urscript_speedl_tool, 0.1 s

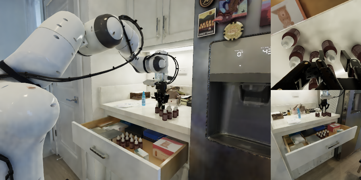R 167 215 895, 3 100 2, -38 0 92, 34. Camera 278, 0 12 99, 100 0 0

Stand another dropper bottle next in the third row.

speedl(in_tool([0.000, 0.000, 0.000, 0.00, 0.00, 0.00]), a=5)
rq_move(156)
